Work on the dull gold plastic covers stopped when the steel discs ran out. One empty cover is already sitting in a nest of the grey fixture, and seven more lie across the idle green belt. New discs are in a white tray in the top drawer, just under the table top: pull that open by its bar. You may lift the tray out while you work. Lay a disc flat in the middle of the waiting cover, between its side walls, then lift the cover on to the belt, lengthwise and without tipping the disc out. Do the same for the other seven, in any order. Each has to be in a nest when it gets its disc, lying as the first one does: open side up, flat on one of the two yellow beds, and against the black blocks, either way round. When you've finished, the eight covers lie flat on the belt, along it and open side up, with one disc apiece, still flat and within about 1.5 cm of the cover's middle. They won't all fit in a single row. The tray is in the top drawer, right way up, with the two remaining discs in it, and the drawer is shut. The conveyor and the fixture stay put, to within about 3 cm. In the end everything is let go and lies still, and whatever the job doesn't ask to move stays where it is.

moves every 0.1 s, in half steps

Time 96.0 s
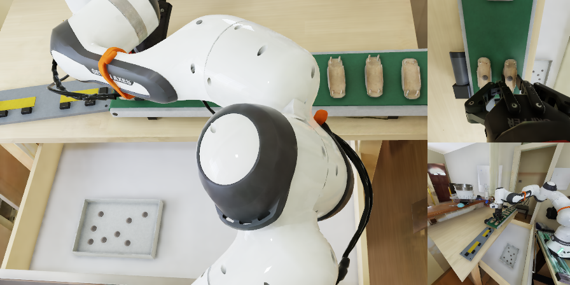C559 R428700401500600500489500401032e500618307

hold
hold
R501500498500500500516
R501500498500500500516
R501500498500500500516
R501500498500500500508
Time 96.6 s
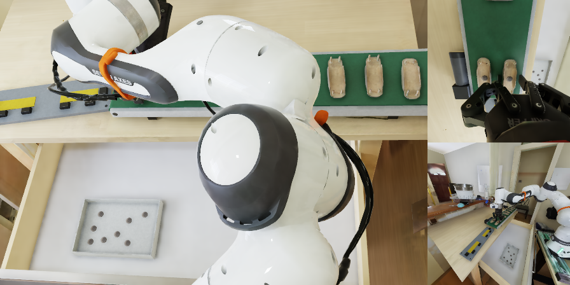C559 R428700401500600500489500401048e500618307

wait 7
R500480500
R500462500
R509438500500510500500
R517420497499520502500
R550428497496552500500
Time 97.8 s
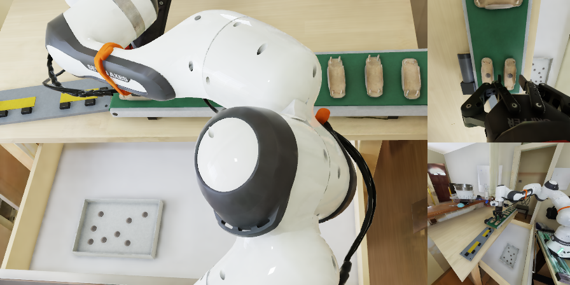C559 R428695402499600503485502401048e500615305

R580440496493580501500
R604462496493602501500
R613478496493614501500
R613488496494618504500
R607494498496620503500
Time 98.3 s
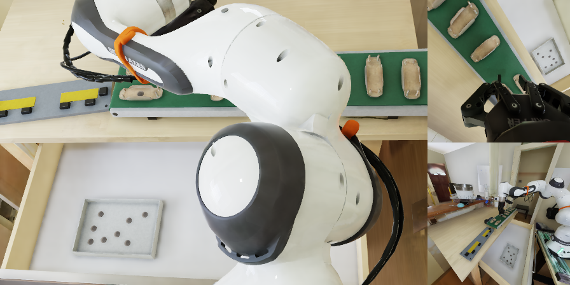C559 R449688403501600502425502434048e504609296

R604500501496620503500
R602502500496620503500
R590510501496608503500
R579516502497596501500
R547522503497566501500
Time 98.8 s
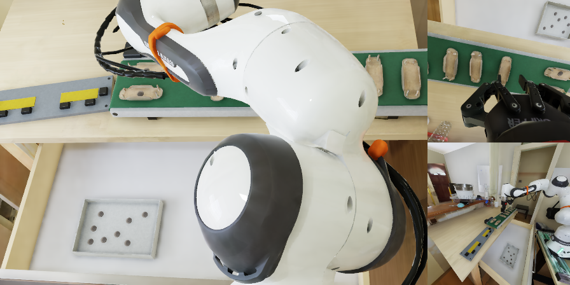C559 R467691403501600501400501494048e505605290

R521526501498540504500
R502518501498520504500
R492510498496510503500
R488502497
R487498498
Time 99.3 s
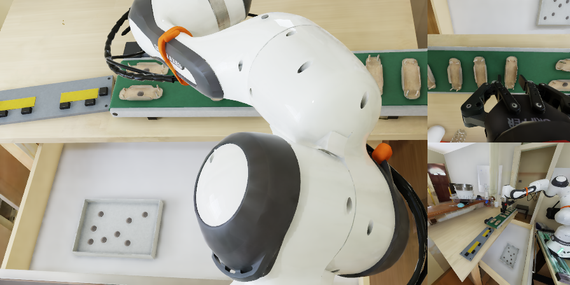C559 R472694403501600502401501511048e505605289

R486498498
R486498498
R490500497
R495500497
R500498500
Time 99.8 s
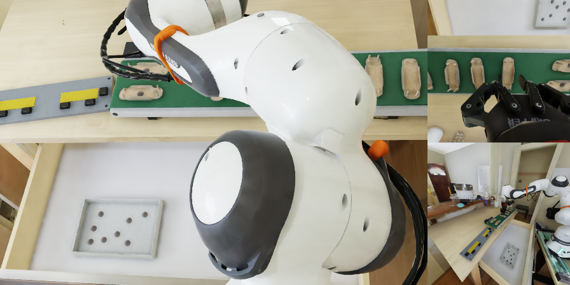C559 R470695403500600501401500512048e505605290

hold
R504498502
hold
hold
hold
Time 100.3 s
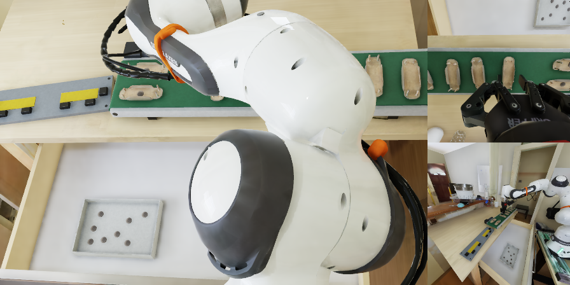C559 R470694403500600501401500512048e505605290

hold
hold
hold
hold
R500514500
R500528500
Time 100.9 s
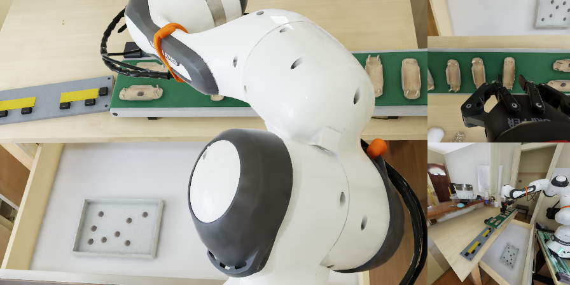C559 R470694403501600500401501512048e504605290

R500536500
R497540501
R496532505
R492522507505498503500
R491516509507498503500
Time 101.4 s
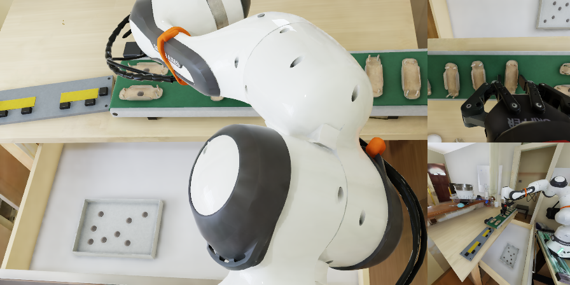C559 R471699402501600497401501513048e504606292

R493512510507498503500
R493512510507498503500
R493512510507498503500
R494512508506498501468
R496510503504500500468
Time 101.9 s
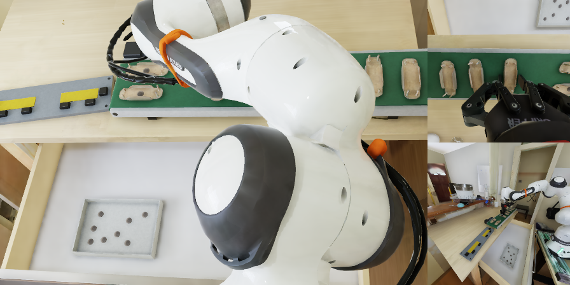C559 R470700403500600499401500511040e505606292

R498506499502500501470
R501500498502502501480
R502500496502502501484
R502500496500502500484
R502500496500502500484
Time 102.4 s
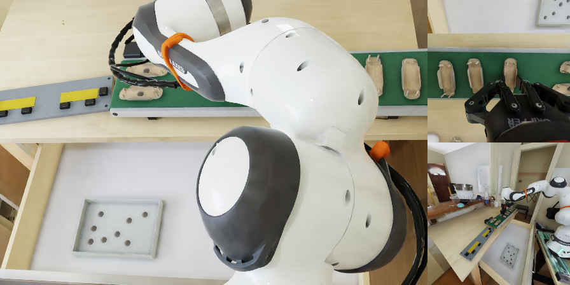C559 R470700403500600500401499512032e506607291

hold
hold
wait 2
R498480499
R498460499
R489428499498494499490
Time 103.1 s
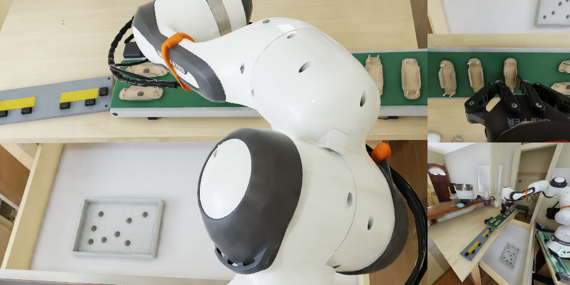C559 R470698403499600501401499512032e506606291

R483402498498488499490
R435408502496460498490
R393426506495434497490
R348454511495408497490
R321474516493392497490
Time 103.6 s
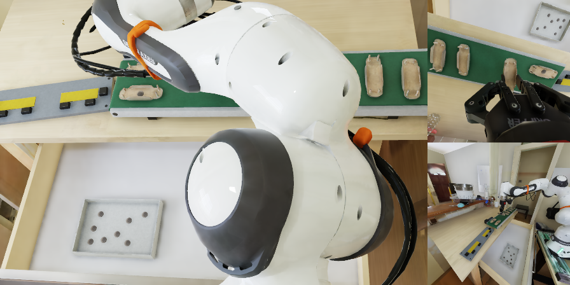C559 R457687404500600503401500487032e503605292

R308486521493384497490
R310490526495380497490
R314496533494380499490
R317500534494380499490
R318502537494380499490
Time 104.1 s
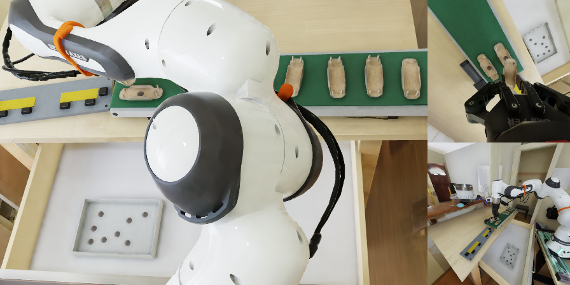C559 R415686406500600503442502419032e488610310

R318504537494380499490
R339522536494394499490
R360540533495408497490
R414568527495436497490
R456586523494460499490
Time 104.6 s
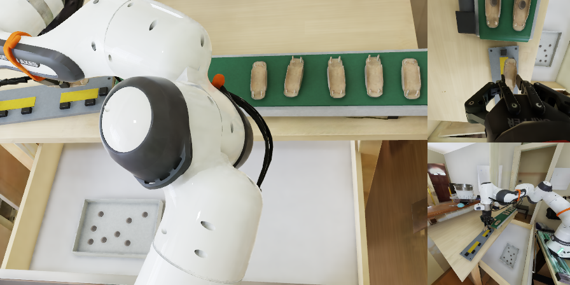C559 R387694409500600502495502400032e472620323

R488578521494478499490
R499564520495488502490
R497534521498492504490
R493510519501492503490
R491494518502492501490
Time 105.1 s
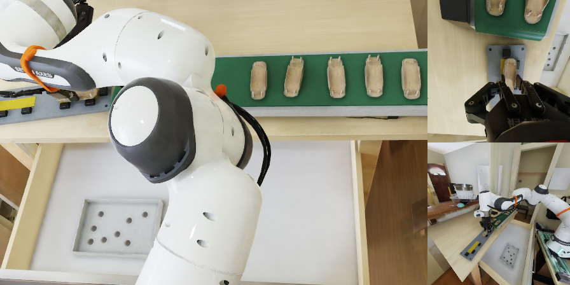C559 R387705409500600499499499400032e471626326

R494488517502492501490
R494488517502492501490
R492488516502494501490
R494490513
R494494508
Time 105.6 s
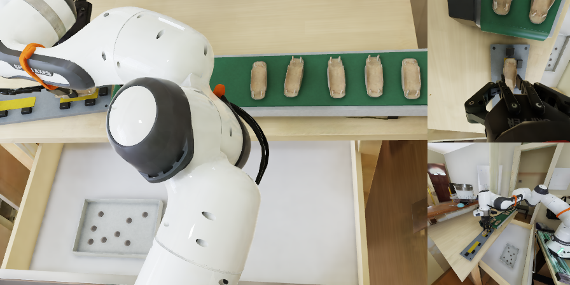C559 R386704411499600500502500400032e471626326

R496496503
hold
R504500497
R506500496
R504498495
